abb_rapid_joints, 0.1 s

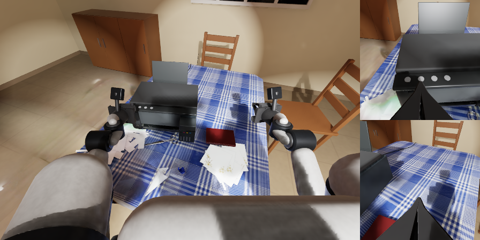R joints 20 22 18 -136 18 36 -16, 565 -270 224, 95 17 -25, 18 -98 1, 0. L joints 21 22 17 -136 19 37 -15, 563 266 221, 95 -17 -25, -17 -98 0, 0. Torso joints 640. Base. Camera 65 58 633, 70 0 -71, 0 -100 0
T_ROB_R: MoveAbsJ [20.3,21.9,17.6,-135.6,18.4,36.5,-15.7], vmax, fine, tool0;
T_ROB_R: g_MoveTo 0.0;
T_ROB_L: MoveAbsJ [20.7,21.6,17.1,-135.9,18.5,36.6,-15.1], vmax, fine, tool0;
T_ROB_L: g_MoveTo 0.0;
Set_torso [640.0];
Set_base [0.0,0.0,0.0];

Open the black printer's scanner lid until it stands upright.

Set_base [5.5,-4.2,0.1];
